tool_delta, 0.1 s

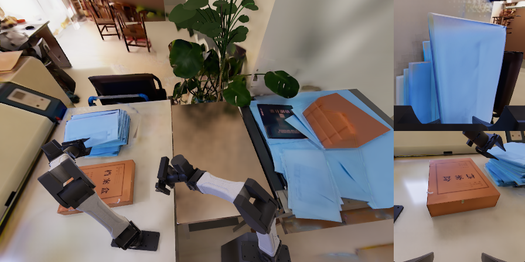R -167 781 296, -90 43 5, 5 1 100, 74. L -579 767 514, -18 54 82, -17 -84 52, 44. Camera 865, 1 79 62, 100 -2 0

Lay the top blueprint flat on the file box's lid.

R500500500500500500500 L503500502493501499485
